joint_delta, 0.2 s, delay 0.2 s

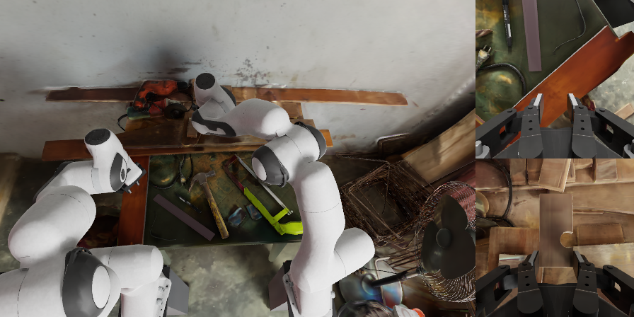R joints 24 43 7 -83 -19 142 -1, 701 71 145, 33 4 -94, -3 -100 -5, 41. L joints 3 -34 5 -166 4 133 89, 320 349 192, 1 0 -100, -78 63 0, 31. Camera -168 -15 1196, 51 -3 -86, -4 -100 2

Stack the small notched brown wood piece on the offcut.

R564454485441469496587460 L500500500500500500500499
